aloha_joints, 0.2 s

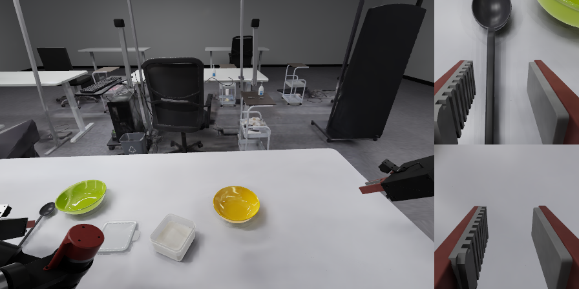R joints 153 -58 -79 -93 54 125 -21, 521 -401 165, 54 37 -76, 57 -82 0, 26. L joints -143 -109 34 -127 19 113 63, 485 547 58, 71 3 -71, 4 -100 0, 29. Torso joints 397. Base. Camera 100 2 541, 86 0 -50, 0 -100 0
[-2.493, -1.897, 0.590, -2.218, 0.340, 1.972, 1.101, 0.42, 2.662, -1.012, -1.386, -1.622, 0.949, 2.188, -0.373, 0.37, 0.397, 0.000, 0.000, 0.000]

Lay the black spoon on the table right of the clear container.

[-2.486, -1.895, 0.583, -2.203, 0.329, 1.953, 1.099, 0.43, 2.662, -1.012, -1.386, -1.622, 0.949, 2.188, -0.373, 0.36, 0.397, 0.000, 0.000, 0.000]
